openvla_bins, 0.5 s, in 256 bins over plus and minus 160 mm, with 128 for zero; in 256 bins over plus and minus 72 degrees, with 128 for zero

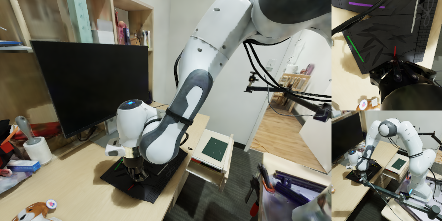R -124 286 537, -6 89 45, 81 31 -51, 1. Camera 526, 6 -89 -45

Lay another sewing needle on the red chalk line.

128 128 128 128 128 128 0
